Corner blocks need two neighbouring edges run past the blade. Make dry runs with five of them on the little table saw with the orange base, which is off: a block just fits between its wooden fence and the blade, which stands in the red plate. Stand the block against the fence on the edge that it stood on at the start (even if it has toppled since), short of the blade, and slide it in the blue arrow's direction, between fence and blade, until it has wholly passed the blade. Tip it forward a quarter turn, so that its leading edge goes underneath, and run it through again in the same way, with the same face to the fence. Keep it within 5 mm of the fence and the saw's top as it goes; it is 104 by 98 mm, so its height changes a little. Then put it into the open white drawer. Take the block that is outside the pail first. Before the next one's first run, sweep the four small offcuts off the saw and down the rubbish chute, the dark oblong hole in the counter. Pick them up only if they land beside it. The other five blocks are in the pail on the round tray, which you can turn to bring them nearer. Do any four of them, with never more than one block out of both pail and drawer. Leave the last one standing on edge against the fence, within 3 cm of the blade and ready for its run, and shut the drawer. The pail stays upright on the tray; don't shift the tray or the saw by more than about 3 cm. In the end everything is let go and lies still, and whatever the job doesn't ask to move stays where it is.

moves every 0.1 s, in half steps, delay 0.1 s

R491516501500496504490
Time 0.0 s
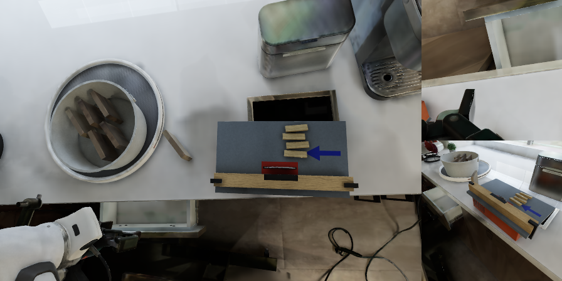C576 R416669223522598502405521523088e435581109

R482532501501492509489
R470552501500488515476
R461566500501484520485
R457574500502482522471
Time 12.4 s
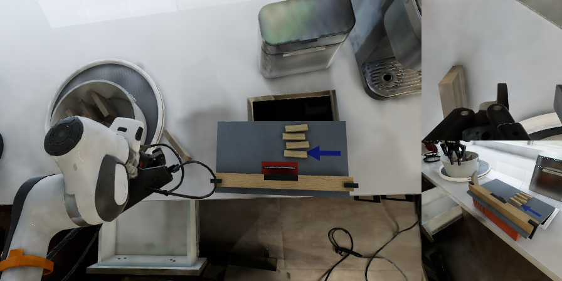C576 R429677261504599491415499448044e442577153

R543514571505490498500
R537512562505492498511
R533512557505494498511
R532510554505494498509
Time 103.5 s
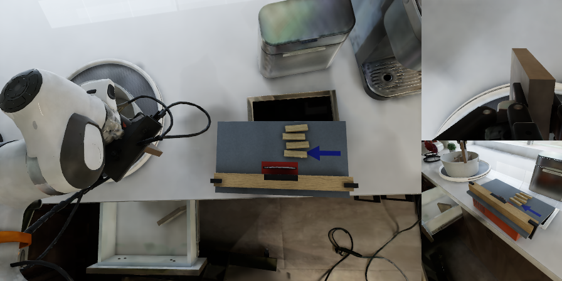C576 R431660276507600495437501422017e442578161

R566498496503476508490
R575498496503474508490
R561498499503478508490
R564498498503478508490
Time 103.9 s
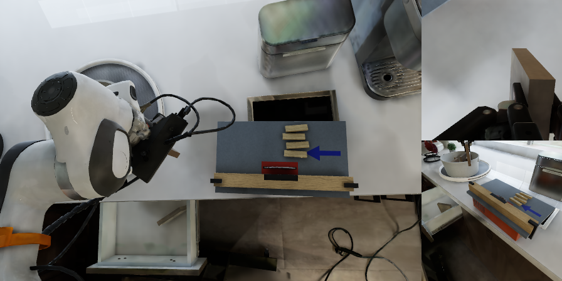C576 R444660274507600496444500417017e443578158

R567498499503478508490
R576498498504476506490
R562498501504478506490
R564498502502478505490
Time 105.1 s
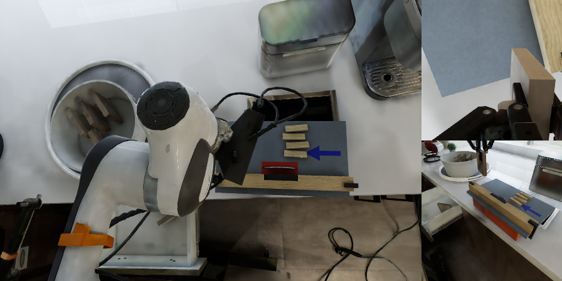C576 R479662269506600497466499406017e448577156

R574502508503476503490
R584504510503474503490
R572506514503478503490
R576506515503476503490
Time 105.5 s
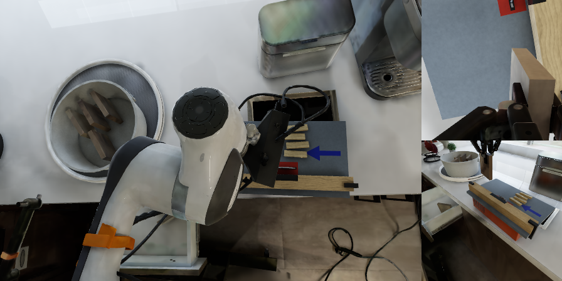C576 R489662267506600497473499404017e449577156

R579506519503476503490
R587504520503474503490
R575502524503478503490
R578502525503478503490
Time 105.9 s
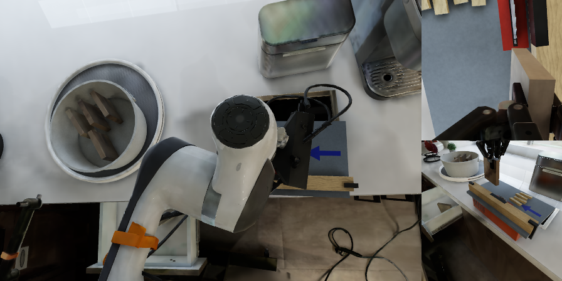C576 R501663265506600498482499402017e452578157

R582504527503478503490
R591506526503478503490
R570506528503482503490
R572510529503486503490
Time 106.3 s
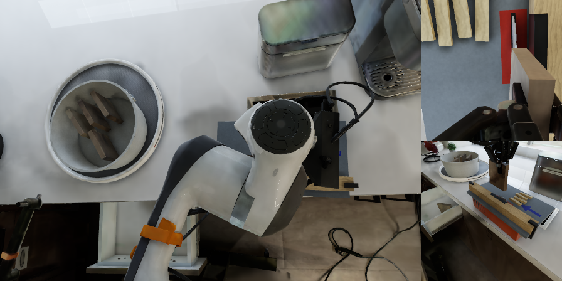C576 R513664263507600498489499401017e454579159

R568512530503488503490
R568514530502488505490
R557512529504490506490
R550510531505492504490
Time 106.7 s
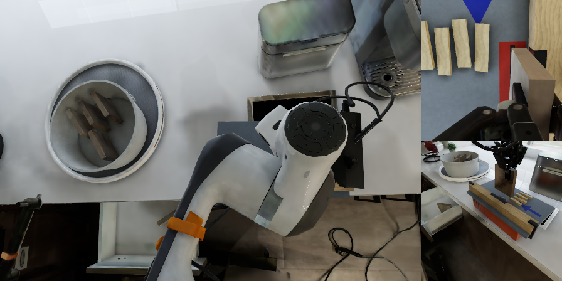C576 R523667262507600498492498400017e457580162

R544508531505492504490
R537506530505492504490
R533506531503492503490
R531506530503494503490
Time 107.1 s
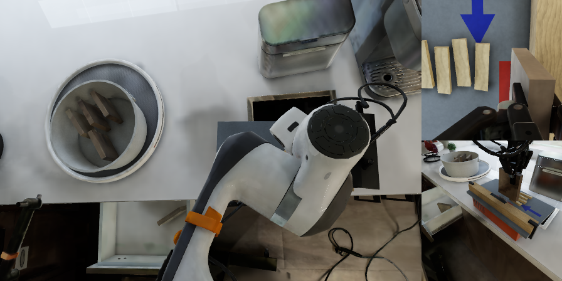C576 R529668262506600498493498400017e460581164

R529504531503494503490
R529504531505494504490
R527504528505494504490
R525504529505494504490
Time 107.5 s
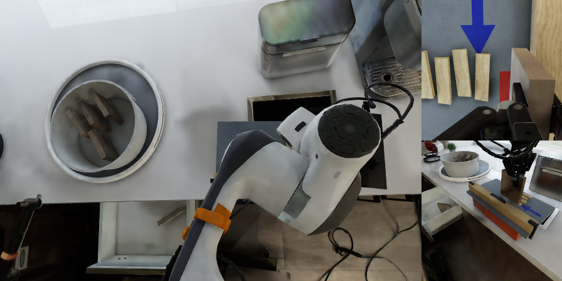C576 R532669262506600498492498400017e461582166

R518502529503492503490
R513500531504492501490
R511500530504492501490
R510500530504494501490
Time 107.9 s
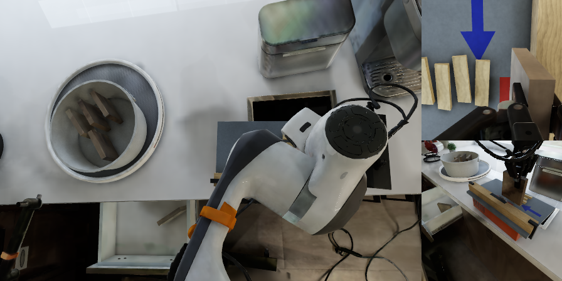C576 R533670262506600498493498400017e462583167

R510498530503494503490
R507500526503494503490
R506500517
R503500508
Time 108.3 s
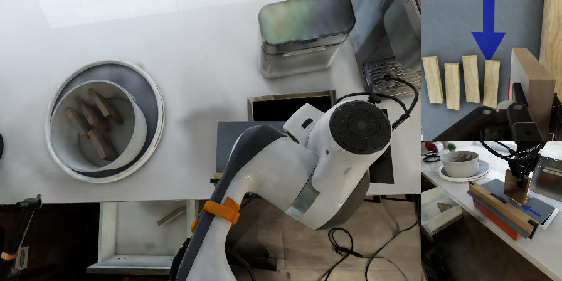C576 R534670265505600500496500400017e463583168

hold
R497498497
R495498496
R493498495
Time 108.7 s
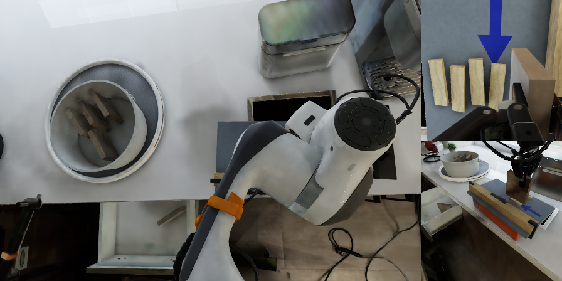C576 R535670266505600500496500400017e463584169

R493498495
R494498493
R496498494
R498498495
R497498497
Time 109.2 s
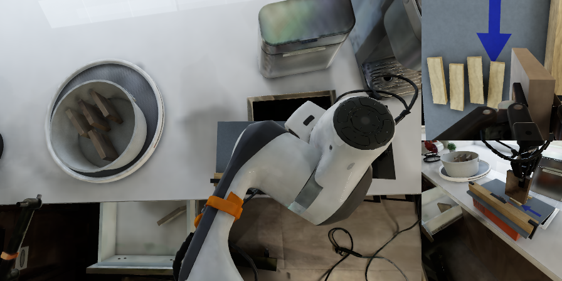C576 R534670266505600499496500400017e463584169

R497496497
R499496497
R496506499
R494518500497500501490
R494530500
R495542502
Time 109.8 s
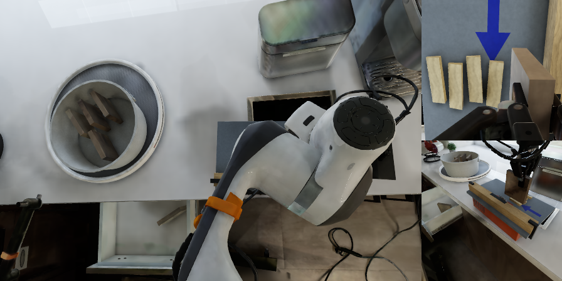C576 R534670266505600499496499400017e463584169

R499550504
R502554505
R504548510
R505544515
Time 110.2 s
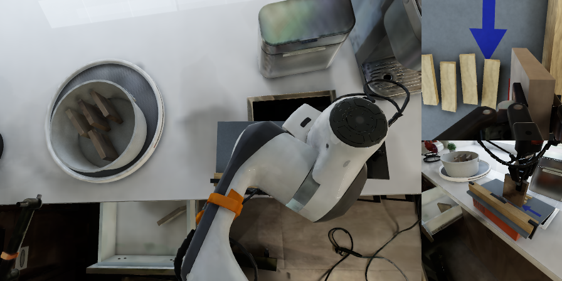C576 R533675265503600497497497400017e464585170

R506532524
R504524532
R506518539
R507514548
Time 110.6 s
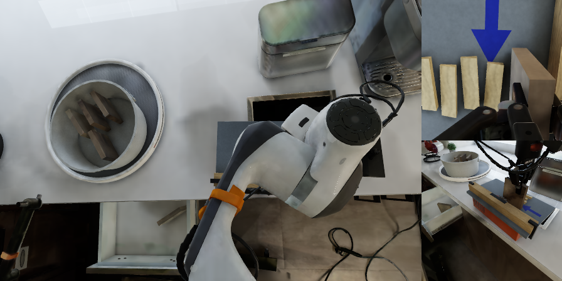C576 R533678266503600497497497400017e464586172

R510512560503504497490
R512512567
R512512572
R509514573
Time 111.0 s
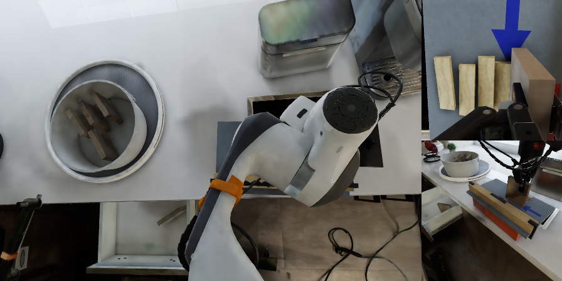C576 R533678273504600498498498400017e465588176

R510512571
R510512571
R510512571
R509512573
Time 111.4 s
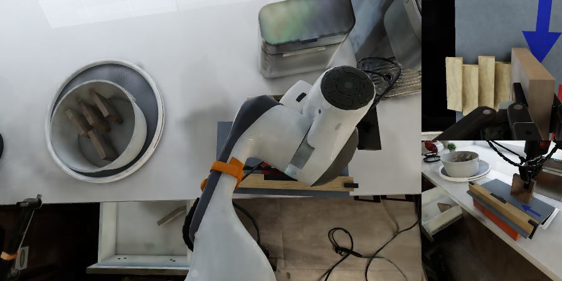C576 R533678281505600498498498400017e468592182

R510514571
R510514571
R512514567
R511514565
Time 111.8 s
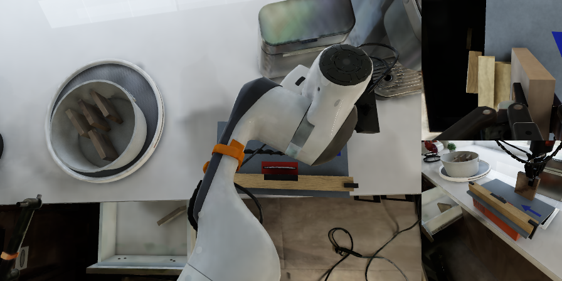C576 R533678288505600498498498400017e470597187

R512512561
R511510558
R511498541
R509486525
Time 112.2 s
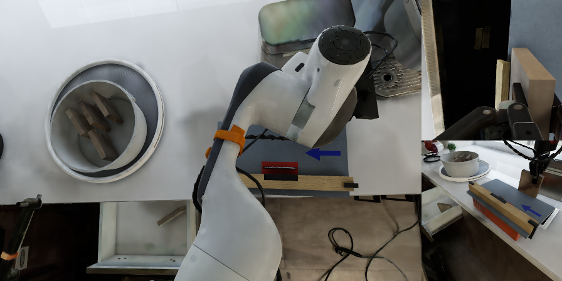C576 R534678295505600498498498400017e471602192

R510468502
R510454485
R514462476
R515472469
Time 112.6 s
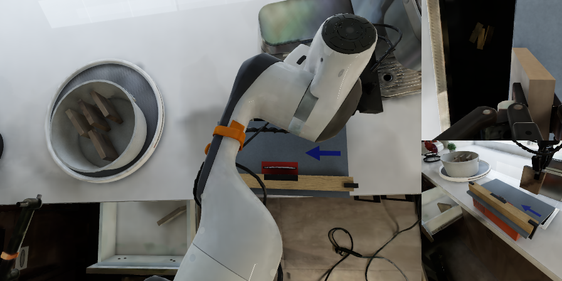C576 R534671295505600498498498400017e472603192

R515486469
R509498471
R508504471
R505506472
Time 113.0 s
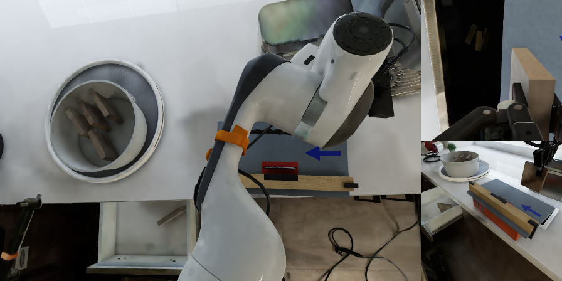C576 R536668292505600498496498400017e472601190

R506504470
R505504472
R505506478
R504508484
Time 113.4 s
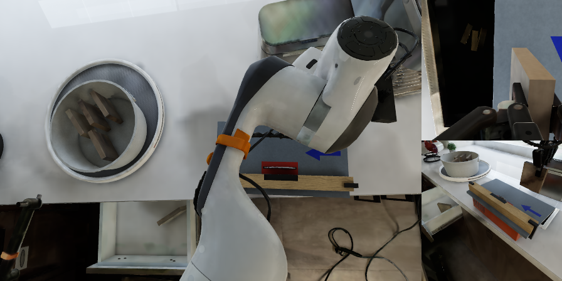C576 R537667290504600498495498400017e472600189

R504510489
R504510491
R506510491
R505508493
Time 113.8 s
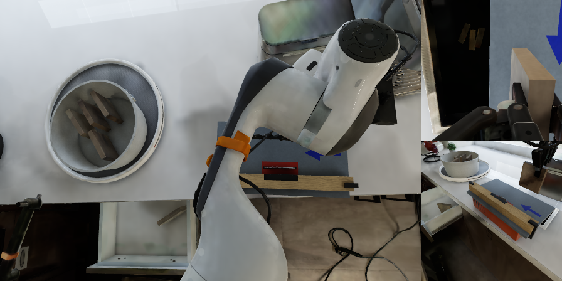C576 R536668289504600497495497400017e472599188

R505506498
hold
hold
hold
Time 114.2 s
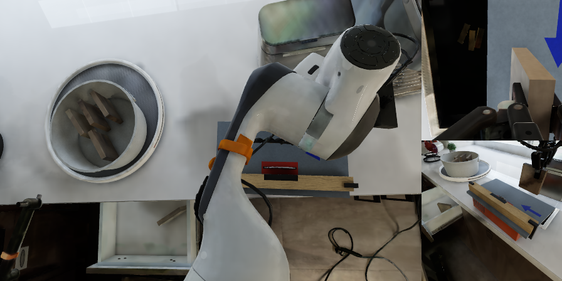C576 R537669288504600498495498400017e472598187

hold
hold
hold
hold
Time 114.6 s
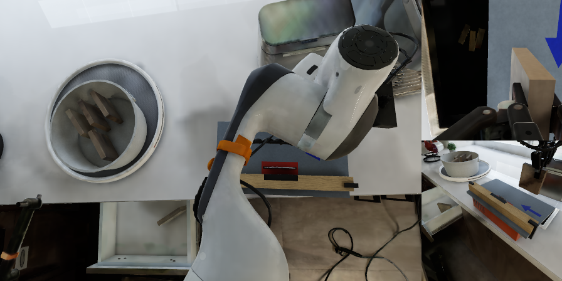C576 R537668288504600498496498400017e472598187

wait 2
R514504486
R526506472
R544510451
R554512436
R550510436
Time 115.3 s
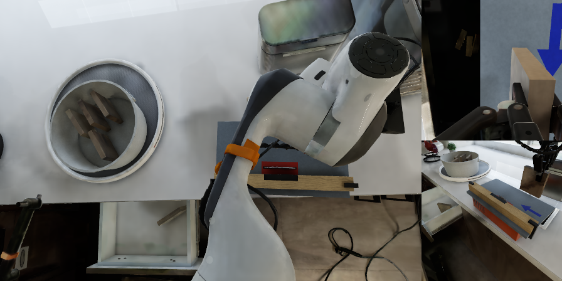C576 R543670283504600498495498400017e473597185

R547512431
R545514430
R535512439
R524520441
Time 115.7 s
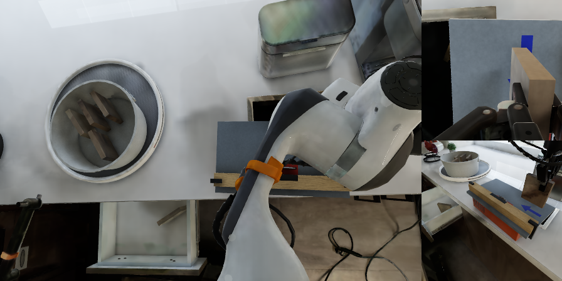C576 R551672274505600498495498400017e474595181

R512524444499498502490
R502524453
R496520457
R494514461500498500490
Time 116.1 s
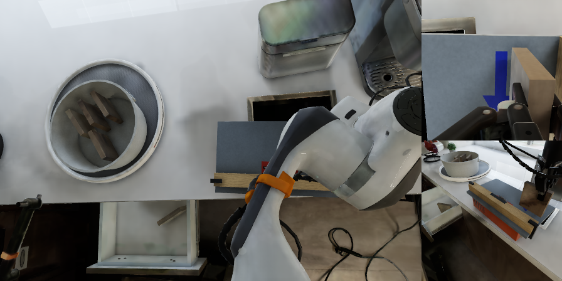C576 R553676267504600497495497400017e474592178

R493508465
R494506467
R496502473
R497502475
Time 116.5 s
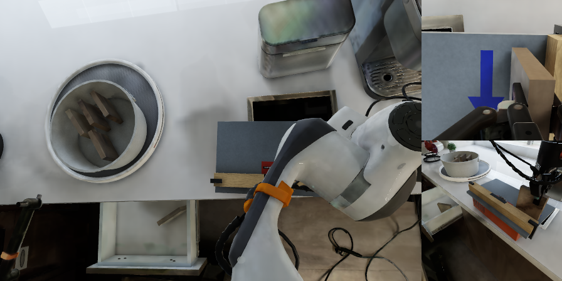C576 R552678263504600497496497400017e473591175

R496502477
R496502477
R496502477
R499500482
